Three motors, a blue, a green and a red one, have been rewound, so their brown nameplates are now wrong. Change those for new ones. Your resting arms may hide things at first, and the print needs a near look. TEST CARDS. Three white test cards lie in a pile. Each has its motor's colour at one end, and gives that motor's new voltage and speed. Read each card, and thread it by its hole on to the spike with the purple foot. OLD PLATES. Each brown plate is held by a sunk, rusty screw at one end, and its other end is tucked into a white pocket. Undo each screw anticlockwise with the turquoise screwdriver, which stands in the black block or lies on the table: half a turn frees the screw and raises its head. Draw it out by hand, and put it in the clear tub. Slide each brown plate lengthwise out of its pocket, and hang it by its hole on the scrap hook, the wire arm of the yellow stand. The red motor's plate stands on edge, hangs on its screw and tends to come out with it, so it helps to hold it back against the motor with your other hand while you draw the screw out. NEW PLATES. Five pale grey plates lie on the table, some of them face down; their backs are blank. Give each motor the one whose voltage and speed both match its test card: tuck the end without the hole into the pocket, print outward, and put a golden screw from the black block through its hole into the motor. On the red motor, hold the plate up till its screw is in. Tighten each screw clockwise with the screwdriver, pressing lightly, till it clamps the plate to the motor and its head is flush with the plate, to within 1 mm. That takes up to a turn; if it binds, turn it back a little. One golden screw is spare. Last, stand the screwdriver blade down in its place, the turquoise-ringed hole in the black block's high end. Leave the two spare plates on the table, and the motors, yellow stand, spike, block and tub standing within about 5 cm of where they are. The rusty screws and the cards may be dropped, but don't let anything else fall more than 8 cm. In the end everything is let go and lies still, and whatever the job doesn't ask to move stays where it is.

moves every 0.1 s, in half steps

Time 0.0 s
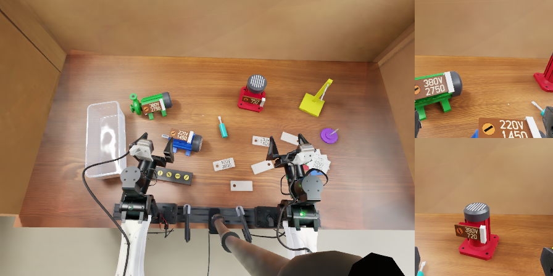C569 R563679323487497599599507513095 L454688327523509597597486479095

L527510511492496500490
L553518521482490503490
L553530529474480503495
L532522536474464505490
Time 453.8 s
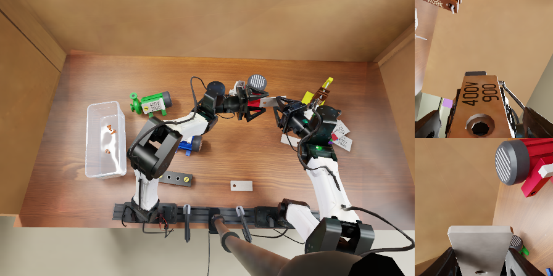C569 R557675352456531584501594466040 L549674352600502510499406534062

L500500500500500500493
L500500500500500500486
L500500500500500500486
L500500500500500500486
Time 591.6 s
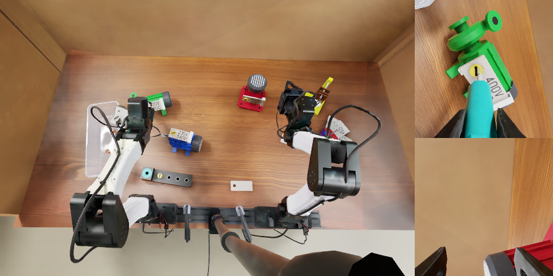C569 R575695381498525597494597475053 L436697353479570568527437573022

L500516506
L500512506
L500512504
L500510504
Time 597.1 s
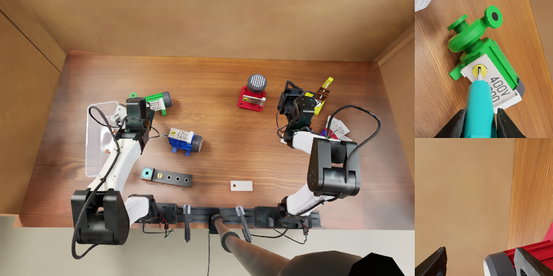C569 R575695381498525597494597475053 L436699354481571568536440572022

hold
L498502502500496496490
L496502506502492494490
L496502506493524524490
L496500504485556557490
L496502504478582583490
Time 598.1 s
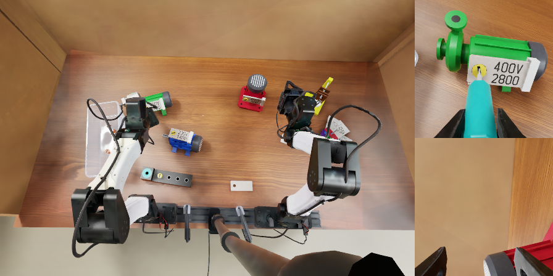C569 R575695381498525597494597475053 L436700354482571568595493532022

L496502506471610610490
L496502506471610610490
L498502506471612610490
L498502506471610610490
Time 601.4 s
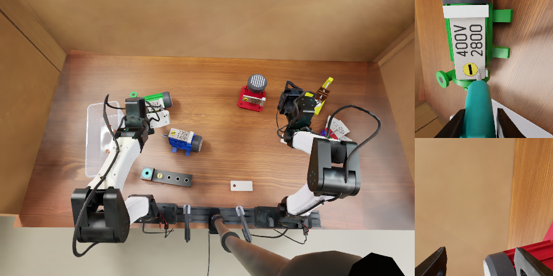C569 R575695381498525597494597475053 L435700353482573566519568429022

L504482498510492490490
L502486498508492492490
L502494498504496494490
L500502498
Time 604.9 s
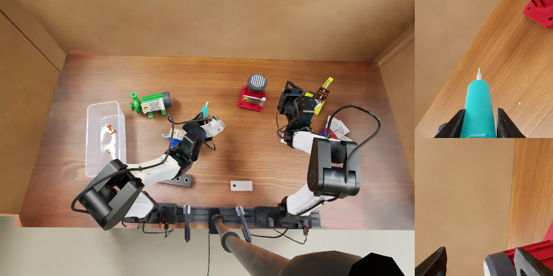C569 R575695381498525597494597475053 L493697352520535592558571461022

L538536498505490488490
L536534500505490488490
L550524506513490481490
L568536503513492479490
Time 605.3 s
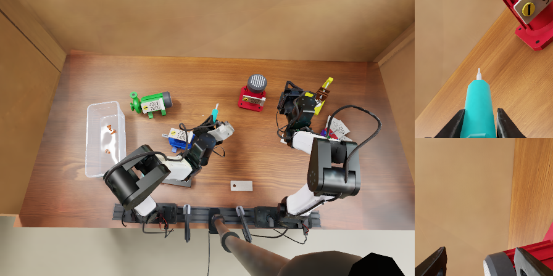C569 R575695381498525597494597475053 L505702351523525594565568466022

L546528506507492486490
L551514512511492483490
L563506515517492475490
L581518512517494475490
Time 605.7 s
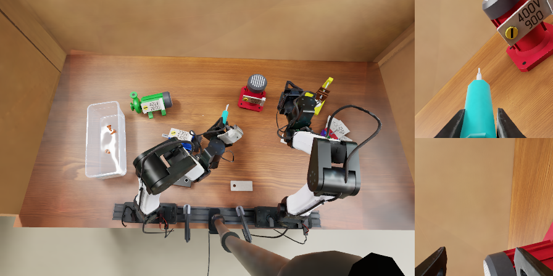C569 R575695381498525597494597475053 L515706351526515595572563470022

L552522507509494486490
L547520510509492486490
L547512512511492481490
L555516511511494483490
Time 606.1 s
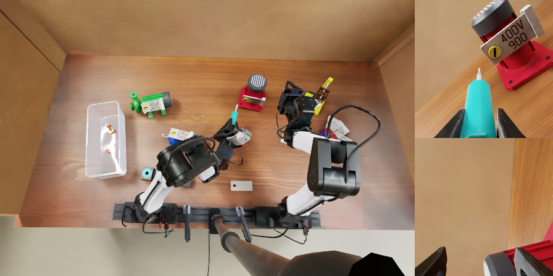C569 R575695381498525597494597475053 L524708352527507596577559474022

L544520508509494486490
L536514508507494488490
L526514507506494492490
L519508511504494494490
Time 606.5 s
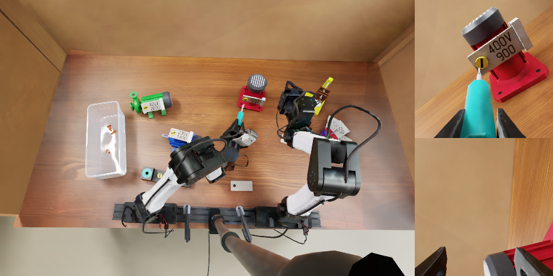C569 R575695381498525597494597475053 L529710352527502596580555476022

L513508517504494496490
L511506519504496496490
L509508522504496496490
L509508524
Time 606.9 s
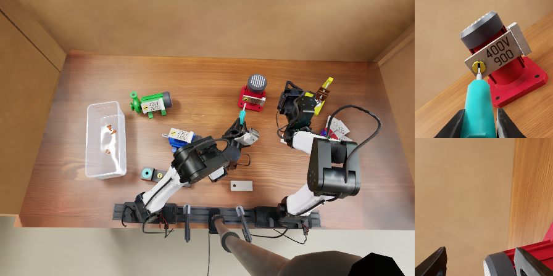C569 R575695381498525597494597475053 L532710354527500596581554478022

L509506524
L503506522
L501508518
L499512516
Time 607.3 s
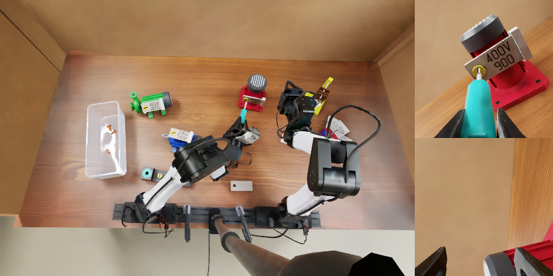C569 R575695381498525597494597475053 L532710355526499596582553478022

L499512514
L499512514
L499512514
L499508512
L500504506
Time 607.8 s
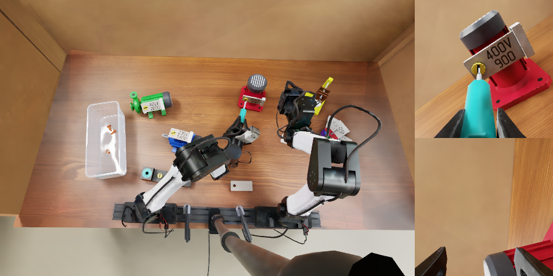C569 R575695381498525597494597475053 L532711356525499597582553479022

hold
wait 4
L498500504
L498500506
L498500508
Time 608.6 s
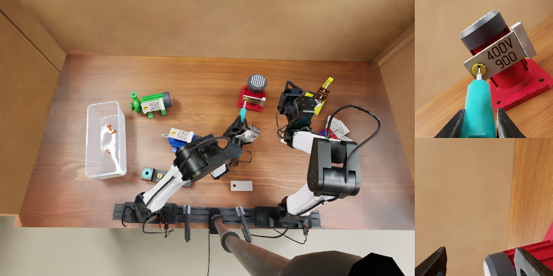C569 R575695381498525597494597475053 L532711357525499597582553480022

L500500508
L500500506
hold
hold
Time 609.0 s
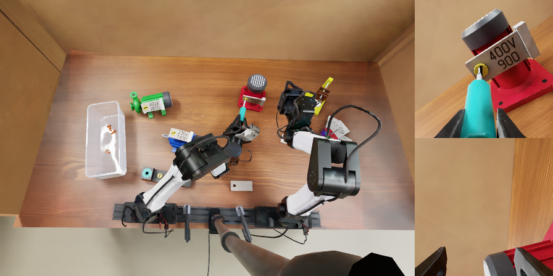C569 R575695381498525597494597475053 L532711358524499597582553480022

hold
hold
hold
hold
hold
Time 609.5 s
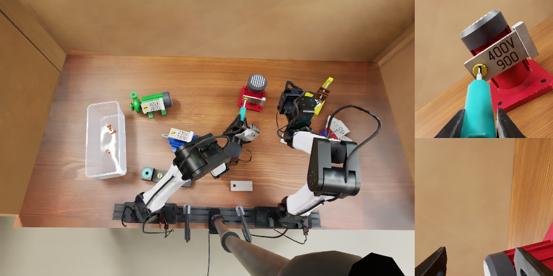C569 R575695381498525597494597475053 L532711358525499597582553480022

L502500500
L502502500
L502500502
L502502504
L502500504
L502500504
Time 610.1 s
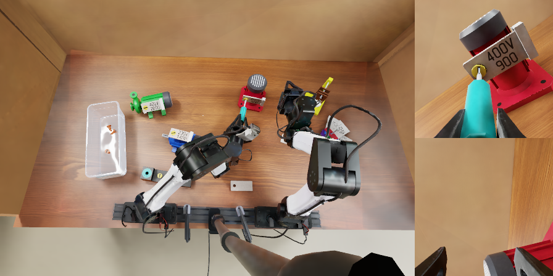C569 R575695381498525597494597475053 L533711358525499597582553480022

L500500504
L500500504
hold
hold
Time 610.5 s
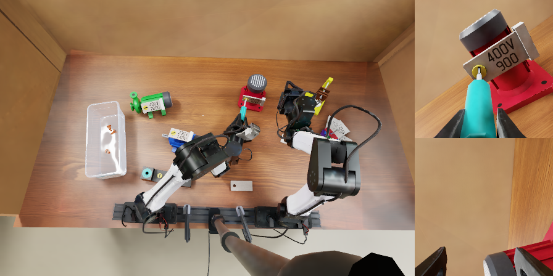C569 R575695381498525597494597475053 L533711359525499597582553479022

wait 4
L506496500494494500490
L510492500490490502490
L508488500502490544490
L504490502514498585490
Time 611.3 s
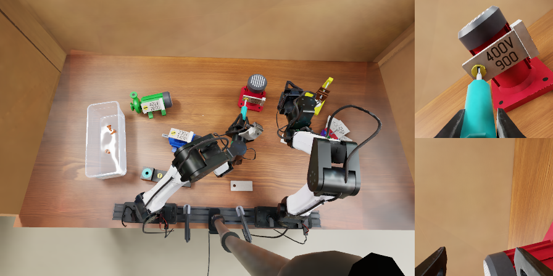C569 R575695381498525597494597475053 L534710359521502598577561482022

L502492504522502619490
L502492504527504639490
L502492504529506647490
L502492502529506653490
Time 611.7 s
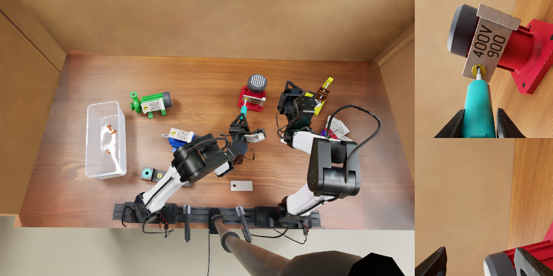C569 R575695381498525597494597475053 L534710359520503598534594490022

L504492502530506655490
L504494502532506655490
L504494504522506613490
L502496502513506571490
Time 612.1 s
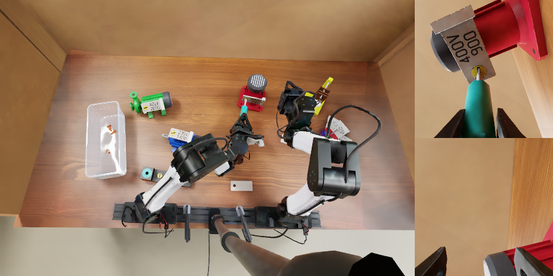C569 R575695381498525597494597475053 L534710359520504598460592505022

L502496500506504536490
L502496500503504518490
L502496500500504510490
L502498500500504506490
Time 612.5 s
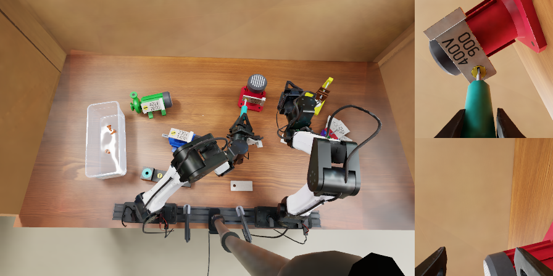C569 R575695381498525597494597475053 L534710359520504598451587507022

L502496500
L502496500
hold
hold
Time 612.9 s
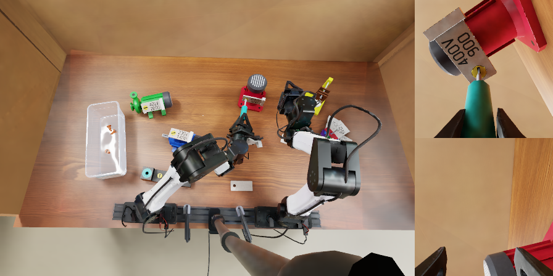C569 R575695381498525597494597475053 L534710359520504598450586507022

L502496500
L502496500
L502496500
L500498502495502482490
L500498502492502466490
L500496496492502468490
L500496490495502476490
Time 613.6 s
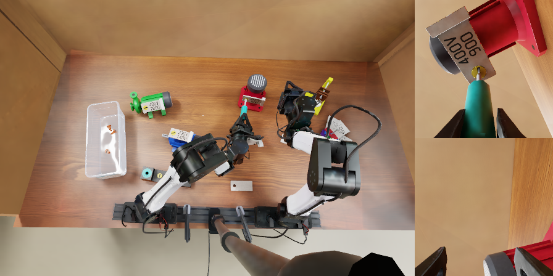C569 R575695381498525597494597475053 L534710359520504598457590505022

L499498488497502486490
L497498482498502490490
L495498476498502492490
L493498476500500492490
